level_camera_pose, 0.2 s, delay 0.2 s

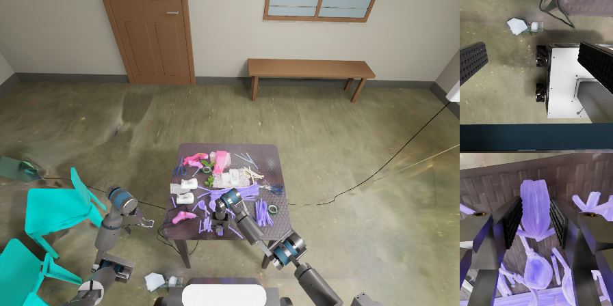R -22 1268 550, -1 99 12, -99 -2 12, 30. L -393 1109 463, 2 100 0, 100 -2 1, 93. Camera 1290, 2 75 66, 100 -2 0
R495817387499599512401498512030 L402777366502600500600498501093

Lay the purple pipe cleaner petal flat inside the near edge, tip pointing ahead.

R495816387499599512401498512093
